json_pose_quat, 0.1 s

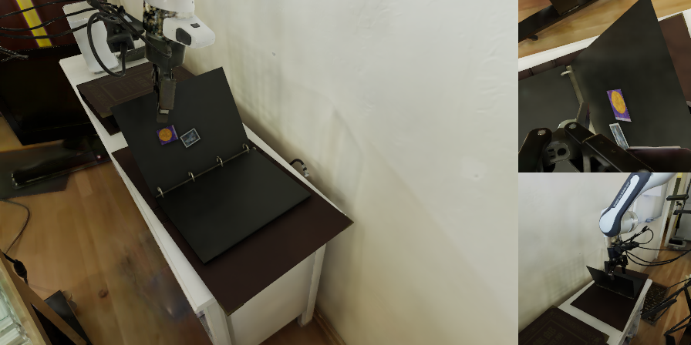R 465 3 172, -27 13 -95, 46 89 -1, 87. Camera 182 -589 570, 50 52 -69, 70 -72 -3
{"arm": {"position": [0.465, 0.003, 0.172], "rotation": [0.149, -0.235, -0.960, -0.032], "gripper": 0.087}}

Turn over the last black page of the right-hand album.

{"arm": {"position": [0.460, 0.003, 0.182], "rotation": [0.150, -0.234, -0.960, -0.034], "gripper": 0.086}}
